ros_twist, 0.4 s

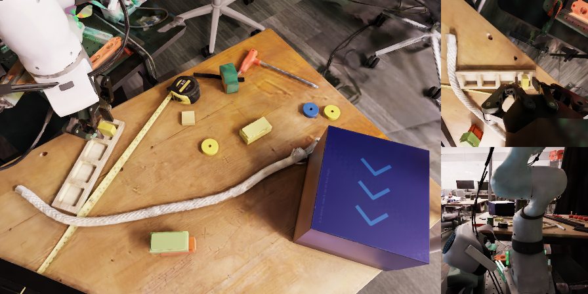R 369 -101 30, -1 1 -100, -41 91 1, 38. Camera 779 -190 588, -30 35 -89, 75 66 0

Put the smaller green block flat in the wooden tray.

twist: {linear: {x: 0.050, y: 0.112, z: 0.097}, angular: {x: 0.00, y: 0.00, z: 0.26}}
gripper: {position: 0.042}
